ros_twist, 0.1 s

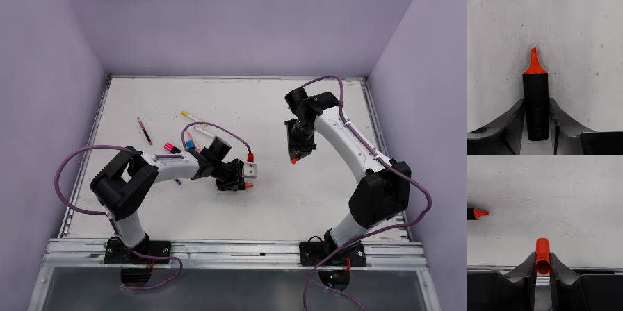R 269 -184 170, 16 3 -99, 1 -100 -3, 15. L 231 -2 24, -1 -67 -74, -100 0 1, 26. Camera -157 2 954, 48 1 -88, 1 -100 0

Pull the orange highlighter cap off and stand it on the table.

right_twist: {linear: {x: 0.000, y: 0.000, z: 0.000}, angular: {x: 0.02, y: 0.00, z: 0.00}}
right_gripper: {position: 0.000}
left_twist: {linear: {x: 0.003, y: -0.004, z: 0.002}, angular: {x: 0.00, y: 0.00, z: 0.00}}
left_gripper: {position: 0.000}
